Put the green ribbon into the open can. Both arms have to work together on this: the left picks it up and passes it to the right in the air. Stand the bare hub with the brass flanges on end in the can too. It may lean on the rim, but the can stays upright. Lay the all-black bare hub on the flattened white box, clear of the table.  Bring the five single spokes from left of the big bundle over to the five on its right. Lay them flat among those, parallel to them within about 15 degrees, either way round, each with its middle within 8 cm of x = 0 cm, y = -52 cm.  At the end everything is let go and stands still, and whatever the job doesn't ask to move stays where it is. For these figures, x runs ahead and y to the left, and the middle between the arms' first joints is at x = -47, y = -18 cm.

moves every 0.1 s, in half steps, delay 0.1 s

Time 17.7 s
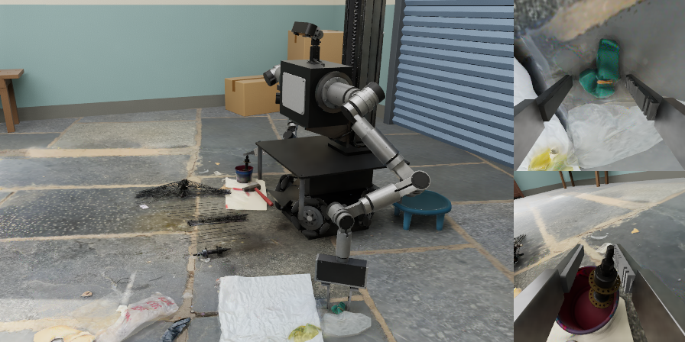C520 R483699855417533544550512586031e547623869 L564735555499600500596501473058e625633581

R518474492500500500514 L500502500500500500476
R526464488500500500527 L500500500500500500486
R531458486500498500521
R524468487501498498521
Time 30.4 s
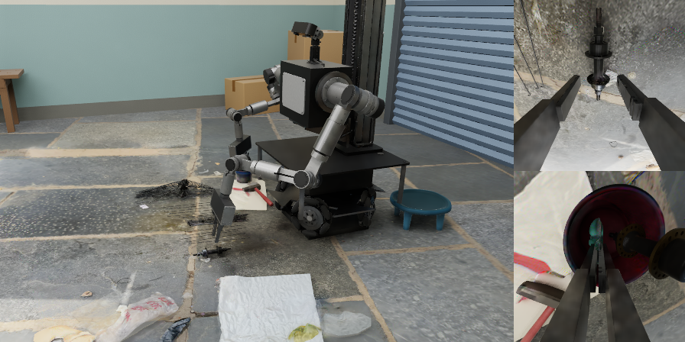C520 R480719842508599514550484585002e528623871 L457717641477597501533509406040e539643612

R500504500500500500510
hold
hold
R498482499
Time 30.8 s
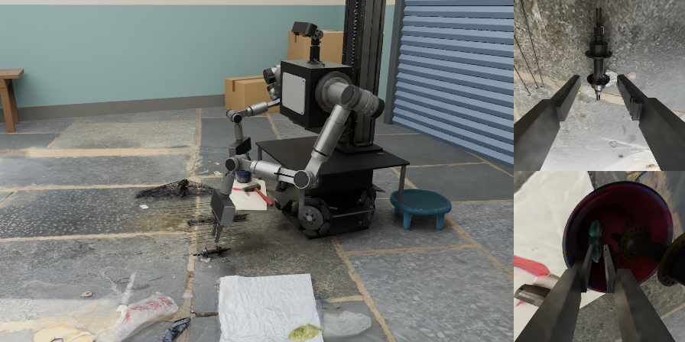C520 R480721842508599513550484585012e528624870 L457717641477597501533509406040e539643612

R500466500
R499440497
R498418495
R493408478502500501509
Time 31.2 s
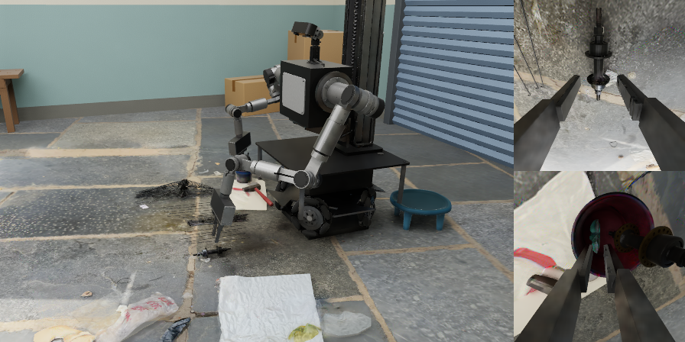C520 R479711841508599513550485585012e527620872 L457717641477597501533509406040e539643612

R489404464502500501509
R486422461500500500511e458500498
R489440466500498500507e460508492
R491458478499498502505
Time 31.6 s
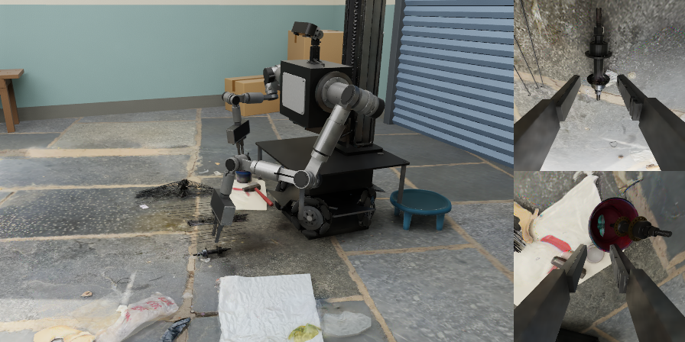C520 R478693835508599514550484585026e520618873 L457717641477597501533509406040e539643612

R493474483
R496488492
R499496497
hold
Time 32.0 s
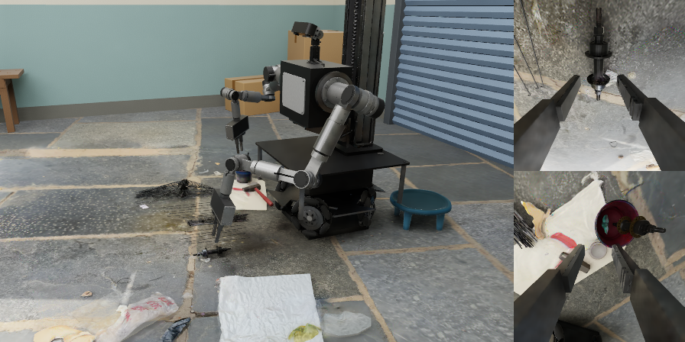C520 R477688832507599514549484585029e516620872 L457717641477597501533509406040e539643612

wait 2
R497500484498492499500 L497514501
R495500466494484500500 L496528501
R491500437489470500500 L491546501
R489500413485456499500 L489562502
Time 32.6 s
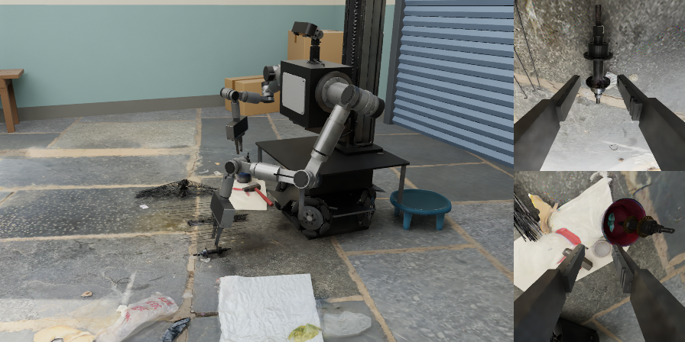C520 R476688827507599512541487590029e514623870 L456721641478597501533509406040e538643613

R484498401483450500500 L489556502
R482498396480448501500 L489544502
R483498392480448501500 L491530501
R485498386481448500500 L493522502
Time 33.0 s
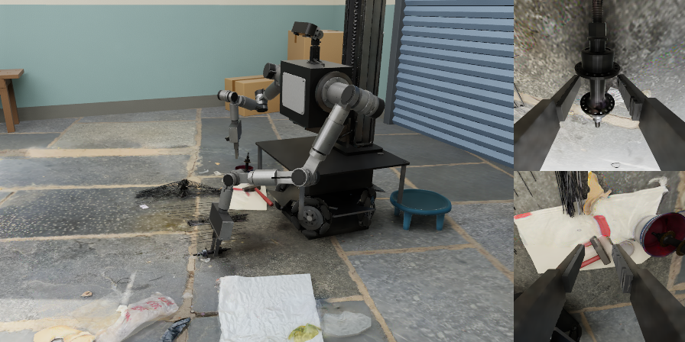C520 R473688806504600501504499600029e505633859 L455733642478598501533509406040e537642617

R485498382483452500500 L497510501500500500460
R485498376482454502500 L500502500500500500460
R487500370480462501500 L500500500500500500471
R490500369483470500500 L500500500500500500484
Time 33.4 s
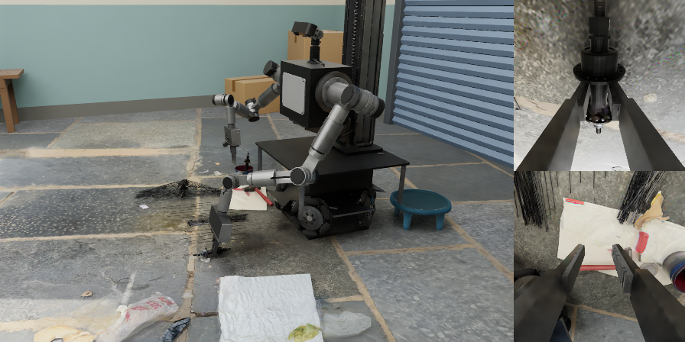C520 R471688780506599489469513594029e493641843 L454735642478598502533509406017e536642618

R492498369485478499500 L500500500500500500484
R492498368485484499505 L498500499500500500484
R494500368488492498505 L500486500
R495500371490500499500e467504408 L500470500e506506500
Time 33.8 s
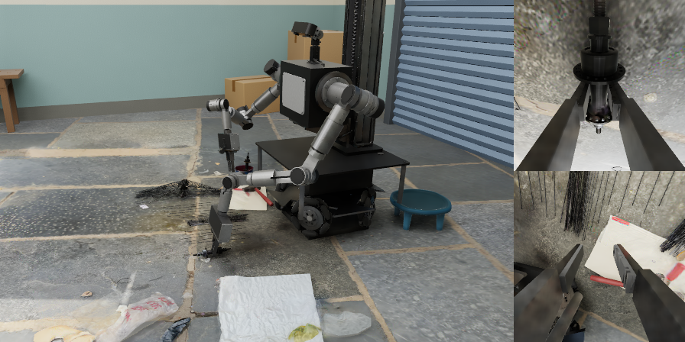C520 R469688752510597479456523587033e485646824 L454734642478598501533509406017e536642618

R498498370490504499500e473500410 L506448506502500501490e515512493
R496498369490504499500 L513428517506500502490
R496500369491504497500 L534432546516498508490
R498500370491504497500 L555440573525498513490
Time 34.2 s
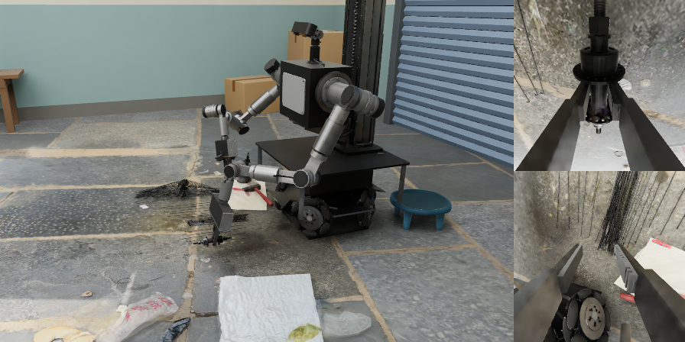C520 R467689721511595471459531586034e480646801 L455718647473596507533516407017e543646616

R499498368490504499500 L569450580526498511490
R498498370490504499500 L565448581528498512490
R498500376491504497500 L560452575526498511490
R499500385492504497500 L556456569524498511490
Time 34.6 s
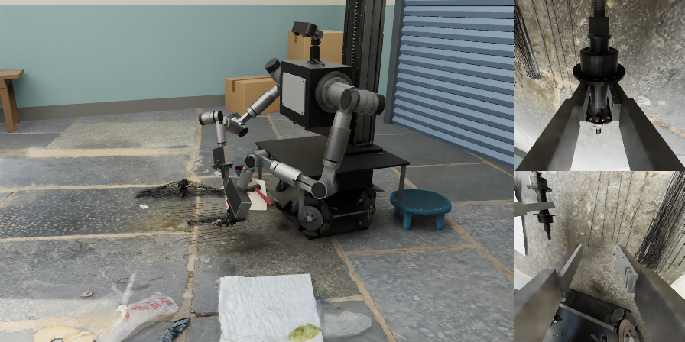C520 R467689697511593465463537585034e479644785 L469709662466591524532535412017e556653615

R500498404492504499500 L546468555519500507490
R499500421494502498500 L537474545515500505490
R501500445 L525482532509498503490
R499498466498502499500 L516490521506498502490e528510523
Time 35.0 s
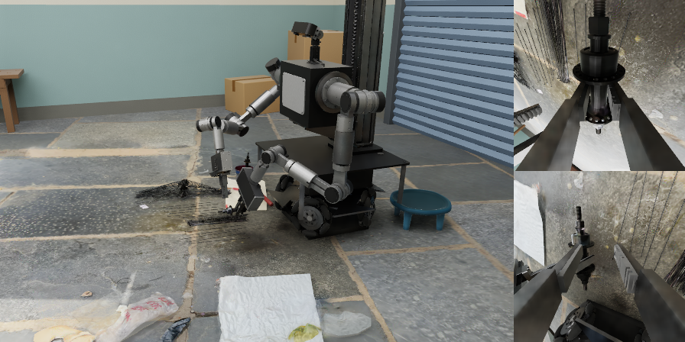C520 R466689677512591460466541584034e480639771 L478702673461585535531547418017e567657616

R500500483 L507494509e517506517
hold
hold
hold
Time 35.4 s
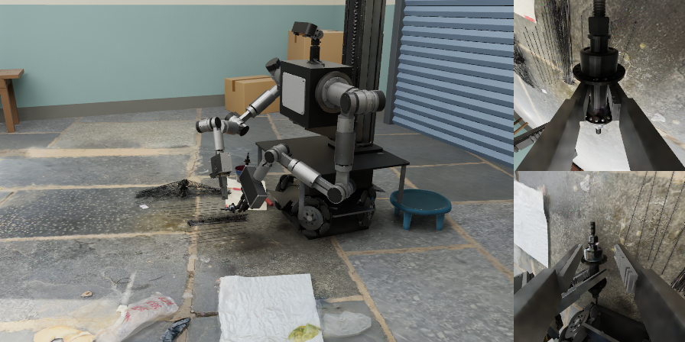C520 R466689674512591459466542584034e480638768 L479701675460584536531549419017e570658619

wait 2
R501512496501502496500
R503522491503504492500
R507532486503504491500
R509540482503504491500
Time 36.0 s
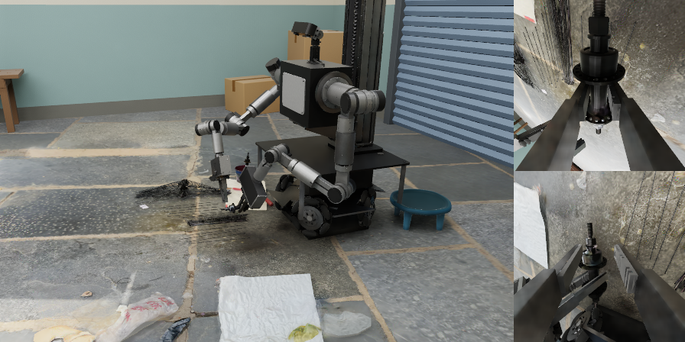C520 R466694673515591461470542586034e481637766 L479701675460584536531549419017e570659619

R508536484502502494500
R505532485
R505524487
R505520491
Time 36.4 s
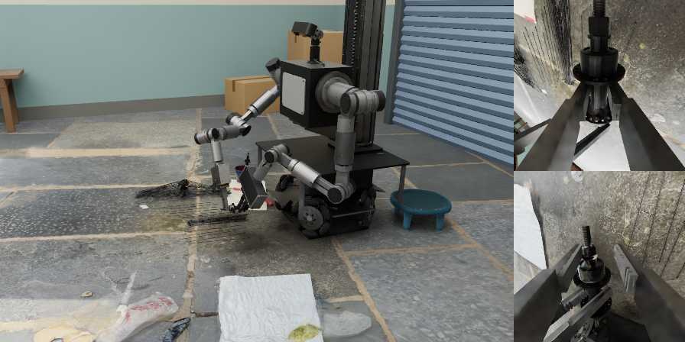C520 R468700670517591461472542587034e483637763 L479701675460584536531549419017e570659619

R503510497500500500466
R502502501500500500466
R500500500500500500477
R499502502500500500487
